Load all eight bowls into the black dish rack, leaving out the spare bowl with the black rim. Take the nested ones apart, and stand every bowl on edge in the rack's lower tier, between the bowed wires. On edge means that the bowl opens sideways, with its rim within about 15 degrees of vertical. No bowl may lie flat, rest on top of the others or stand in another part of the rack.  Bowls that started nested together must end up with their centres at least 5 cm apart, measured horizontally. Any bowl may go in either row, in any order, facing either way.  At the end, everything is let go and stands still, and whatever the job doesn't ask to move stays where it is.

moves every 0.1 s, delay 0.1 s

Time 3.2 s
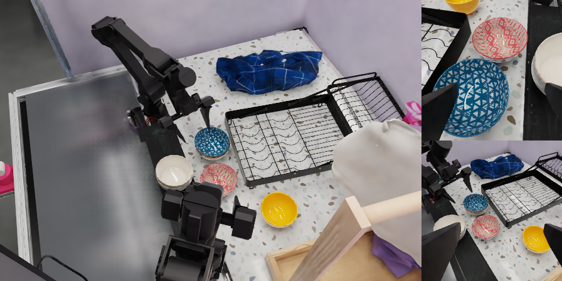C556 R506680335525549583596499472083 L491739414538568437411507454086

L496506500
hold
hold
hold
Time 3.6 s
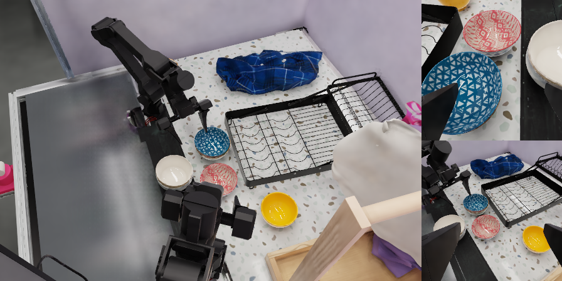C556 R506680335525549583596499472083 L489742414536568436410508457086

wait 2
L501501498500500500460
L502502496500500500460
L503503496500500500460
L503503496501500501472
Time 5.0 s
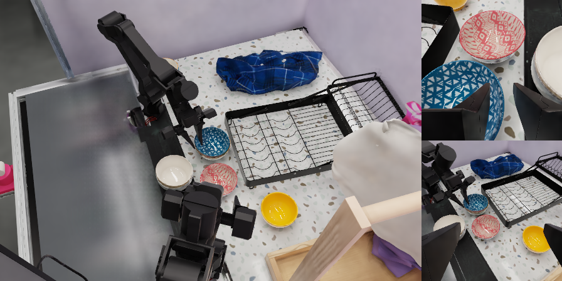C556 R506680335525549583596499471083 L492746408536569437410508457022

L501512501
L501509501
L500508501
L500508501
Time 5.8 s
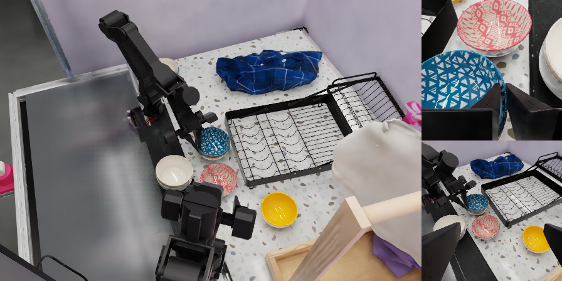C556 R506680335525549583596499471083 L493752408536569438410508457003

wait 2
L500498501501500499496
L500494500502500497496
L500489500503500494496
L500486500504500492497
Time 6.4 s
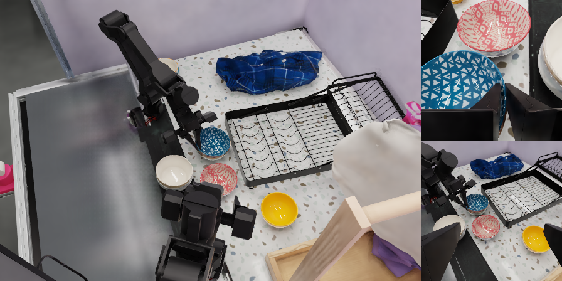C556 R506680335525549583596499471083 L493751408538569439410511457003

L500479500505500489497
L501472500506500487497
L501463500504500492497
L501457501501500497497
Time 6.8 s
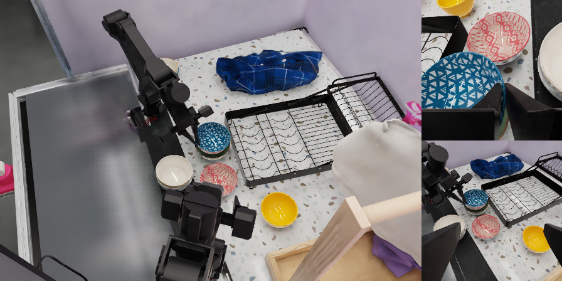C556 R506680335525549583596499471083 L493742408547568444412526459002

L501472500
L500489500
hold
hold
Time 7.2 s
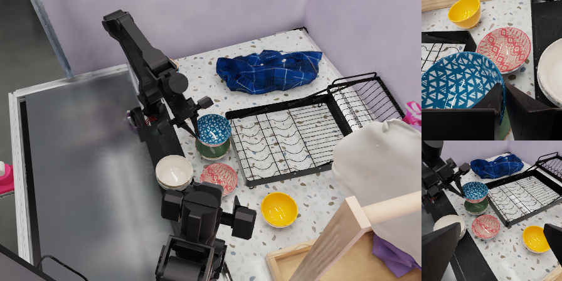C556 R506680335525549583596499471083 L493734408547568444413527460002

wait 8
L501500499
L503499498498498502497
L506497497496495503497
L509495495494493505497
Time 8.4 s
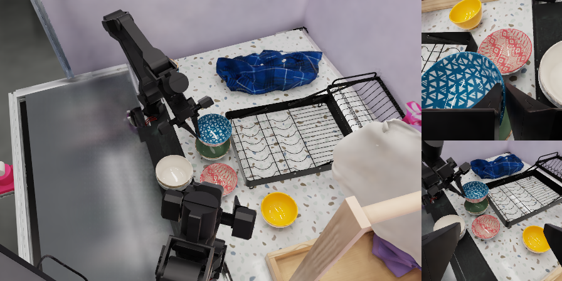C556 R506680335525549583596499471083 L494733408548567444413526458002

L511494493492492506497
L514492491490490508497
L517491490488488509497
L521491490486487511497
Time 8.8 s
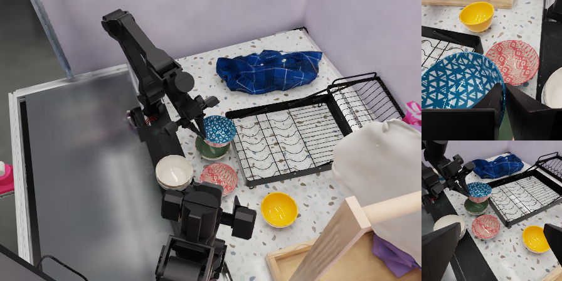C556 R506680335525549583596499471083 L499730405550565443418513444002

L524491489485485511497
L527490489484484512497
L529489489482484513497
L533490491481483513497
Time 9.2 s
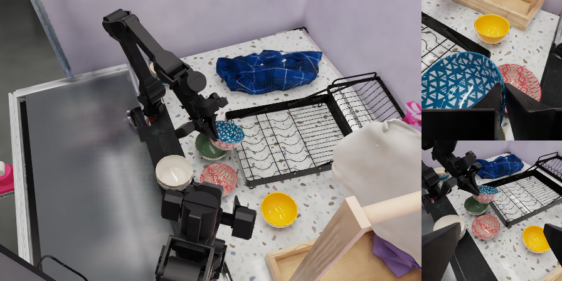C556 R506680335525549583596499471083 L508726400553561441433488427002

L535492491480482514497
L538492493479482514497
L540493494478482515497
L541494496477483515497
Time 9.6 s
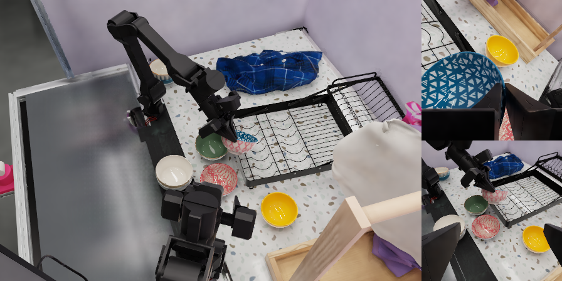C556 R506680335525549583596499471083 L523723396557555439458456421002

L543495498477483514497
L544497500477483514497
L544498503477483515497
L544500505477484515497
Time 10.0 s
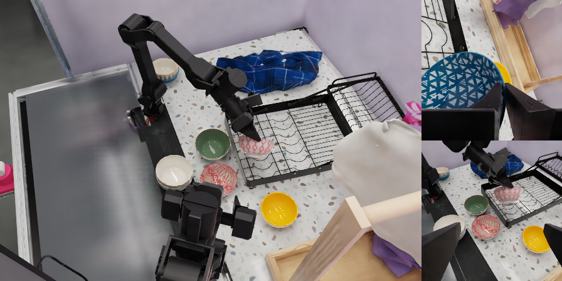C556 R506680335525549583596499471083 L540721395563548439490427432002

L544502508477485514497
L543503510477486513497
L541503512477487512497
L539504513478488511497
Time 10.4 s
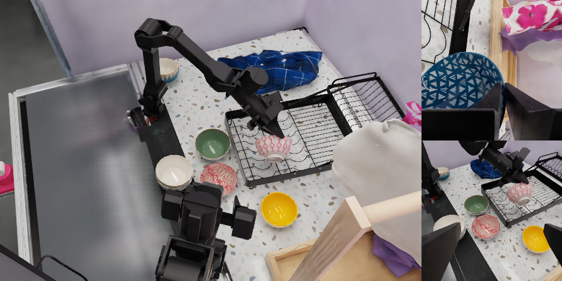C556 R506680335525549583596499471083 L558722398567542439518411458002

L536506514480489511497
L533508515481490510497
L530508516482490509497
L527507515483492508497
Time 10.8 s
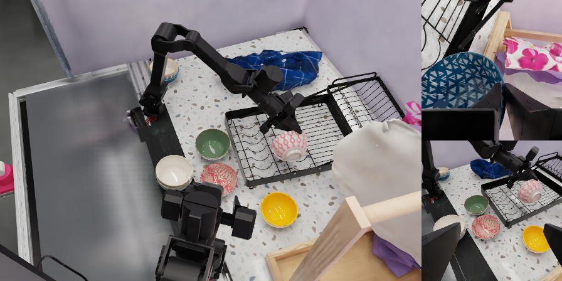C556 R506680335525549583596499471083 L573724404572536441536408488002

L524507514485493508497
L520507513487494507497
L517507512489495505497
L513506510491496504497
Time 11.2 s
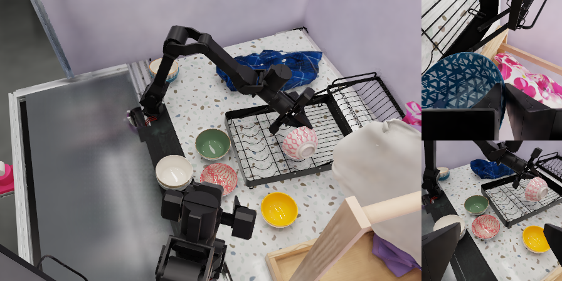C556 R506680335525549583596499471083 L582726410575532442546412510002

L509504506494498503497
L505502503496499502497
L502501501
hold
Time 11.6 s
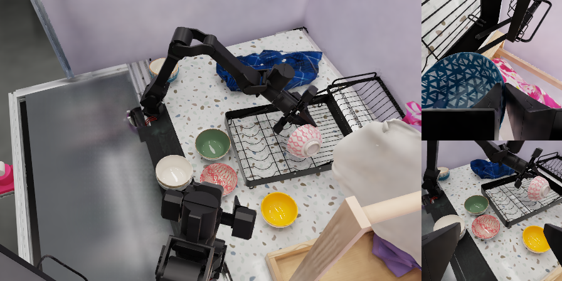C556 R506680335525549583596499471083 L586728412576530443548414518002

hold
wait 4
L501505497501498500497
L502510494501495501497
L501509495501496501497
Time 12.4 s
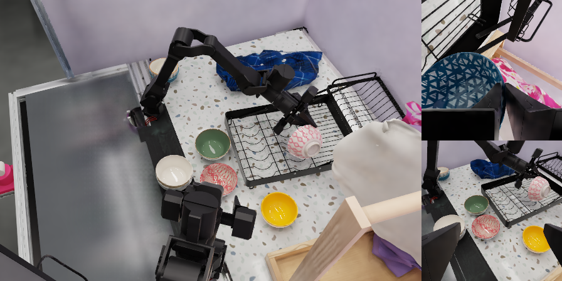C556 R506680335525549583596499471083 L586728411577530444548414519002

L501511499
L500513501
L500510500
L499509501498499500497
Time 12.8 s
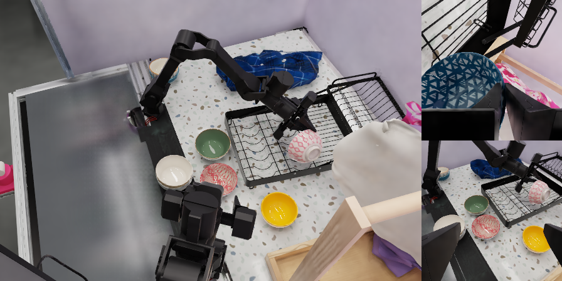C556 R506680335525549583596499471083 L586733411578532446548415520002

L499508500497499499497
L499509501497500499497
L499510501497501500497
L499508501496502500497
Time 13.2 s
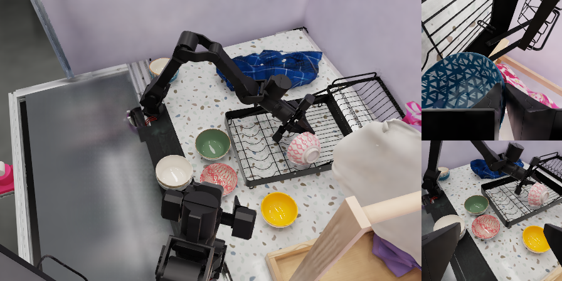C556 R506680335525549583596499471083 L586736411579529446547415523002

L499510502496502500497
L500509501499502502497
L501509501501502504497
L502507499504502505497
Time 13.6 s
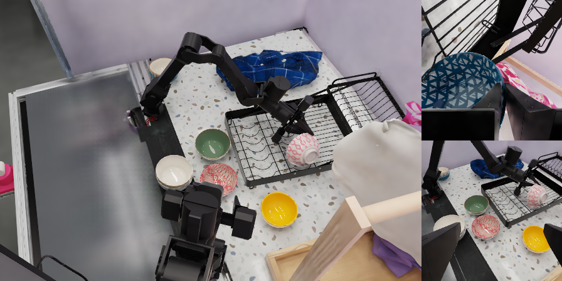C556 R506680335525549583596499471083 L586739412577528443549416525002

L503506498506502507497
L503505497508502508497
L503504497508503508497
L502505497508502508497
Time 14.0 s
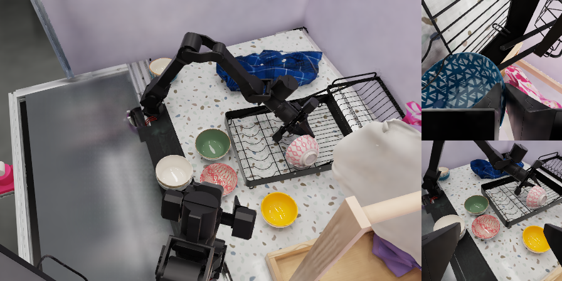C556 R506680335525549583596499471083 L587741410572539443557419517002

L503504497508502508498
L502506496508502509497
L503505498508502508497
L502504499505501505498
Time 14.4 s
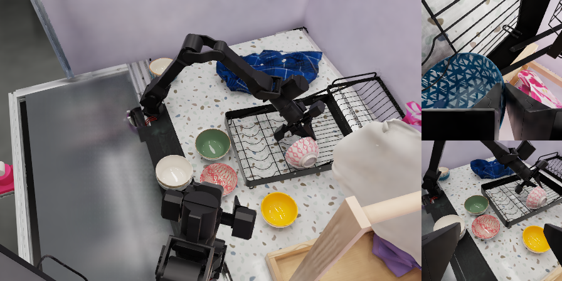C556 R506680335525549583596499471083 L588742408565552445566425506002

L501504499504501504498
L501504499504502505498
L502504498504502506498
L501504499503502505498
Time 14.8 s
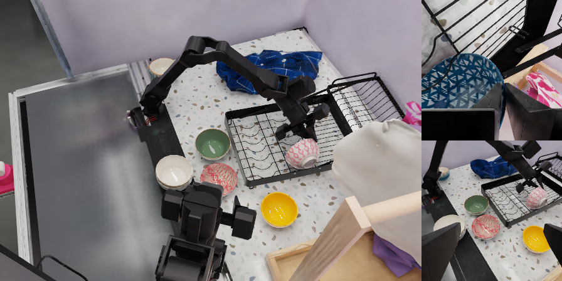C556 R506680335525549583596499471083 L589742407560559446570429500002

L501505499503501505498
L502504498504502505497
L502504497504502506498
L501503499504502505497
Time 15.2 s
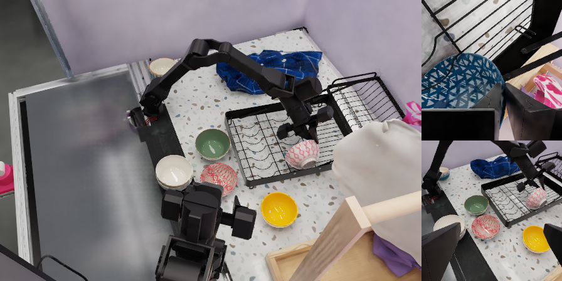C556 R506680335525549583596499471083 L589743406554565447574433495002

L501504498504502505498
L501504498504502505498
L502504498504502506497
L501503498503501504498
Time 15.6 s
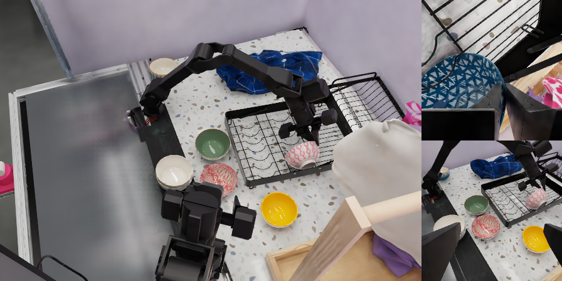C556 R506680335525549583596499471083 L590744405548571449579439489002

L501503500
L500503500
L500502501
L499503501
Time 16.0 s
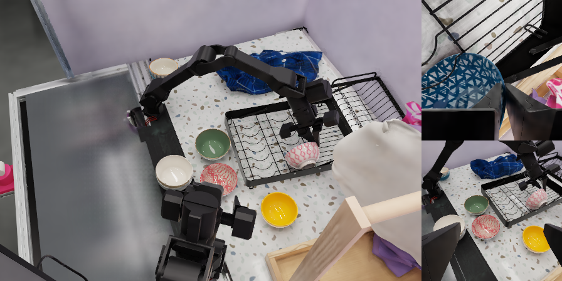C556 R506680335525549583596499471083 L590744405546573450580441488002

L499503501
L500502501
L500501500500500500520
L500500500500500500520
L499500503500500500518
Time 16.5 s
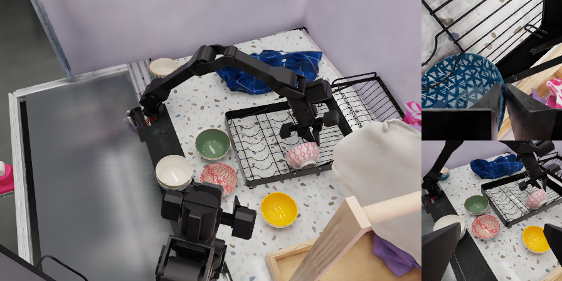C556 R506680335525549583596499471083 L590745405546573450580441488014

L498496503
L498495506
L499493509
L498487509
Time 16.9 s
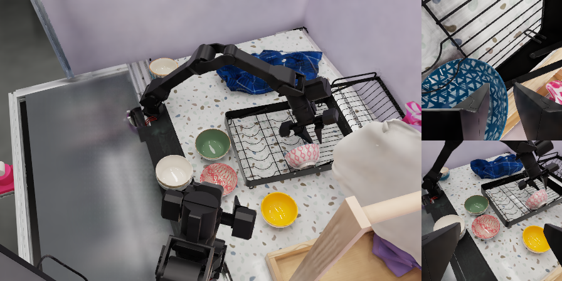C556 R506680335525549583596499471083 L590744407547573451580441488023

L498482508
L498473504
L498465501
L498476500
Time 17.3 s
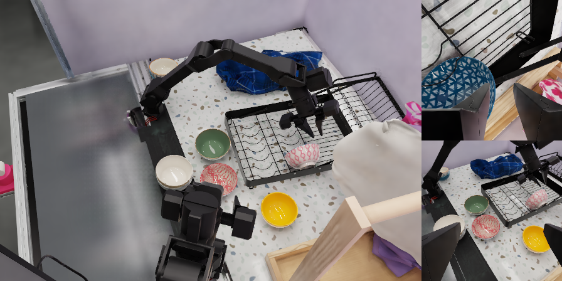C556 R506680335525549583596499471083 L589737410547573451580441488023

L499491499
hold
hold
L499498499
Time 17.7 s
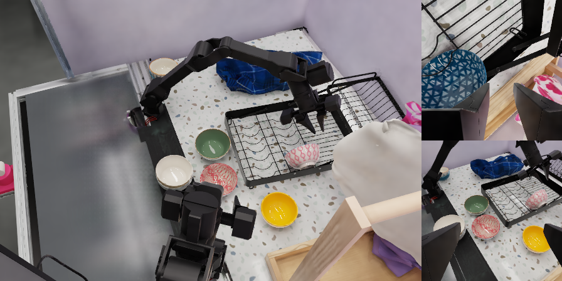C556 R506680335525549583596499471083 L589733410547573451580441488023

L499498499
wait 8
L499499498501501500500
L495497496502503498500
L490493492504505495500
L484492489506508494500
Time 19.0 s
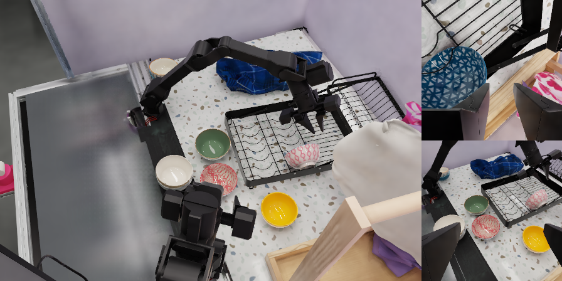C556 R506680335525549583596499471083 L588731409546573450578440485023

L479488486508511492500
L473486484510514489500
L467486483511516488500
L461486482512518486500
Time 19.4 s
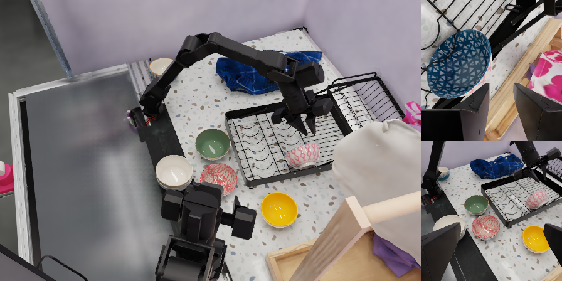C556 R506680335525549583596499471083 L578727403547573450566433465023

L457485484514519485500
L452487485515521484500
L449489487515522482500
L446492490516523481500
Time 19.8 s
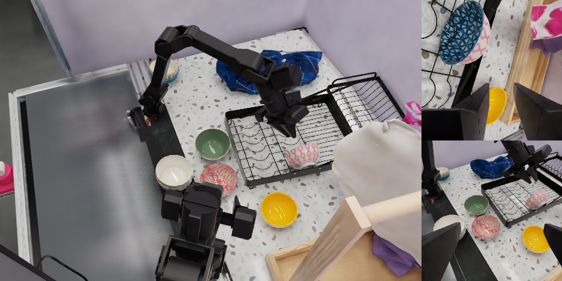C556 R506680335525549583596499471083 L560721397548571449537431438023

L444496494517523480500
L442500496517524480500
L443503500517524479500
L444508504517524479500
